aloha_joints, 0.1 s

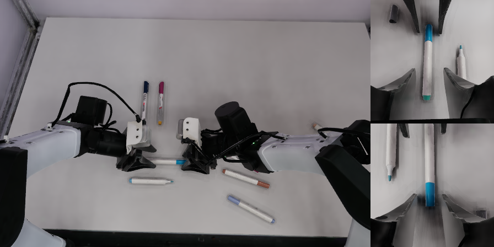R joints 40 113 52 19 -42 -28, 263 47 22, -1 87 -50, 100 -2 -4, 31. L joints -9 95 41 -17 61 68, 261 134 48, 3 -90 -44, -100 -4 1, 33. Camera -21 40 780, 46 1 -89, 3 -100 0
[-0.153, 1.652, 0.709, -0.302, 1.066, 1.182, 0.36, 0.693, 1.964, 0.904, 0.327, -0.731, -0.489, 0.33]

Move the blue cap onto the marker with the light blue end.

[-0.184, 1.692, 0.725, -0.267, 1.064, 1.159, 0.35, 0.689, 1.936, 0.899, 0.350, -0.755, -0.491, 0.34]
